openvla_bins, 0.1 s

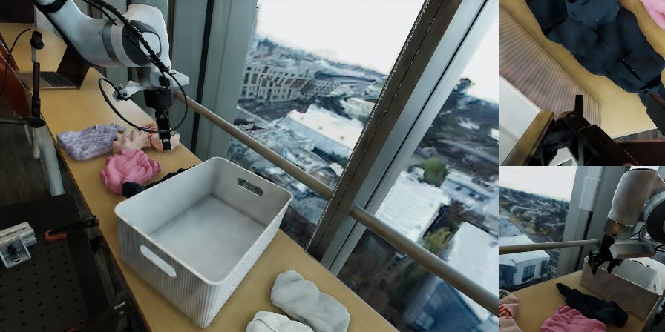R -248 -67 736, 0 89 46, -33 -43 84, 65. Camera 552, 22 -85 -49

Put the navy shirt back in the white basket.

127 128 128 129 128 128 188
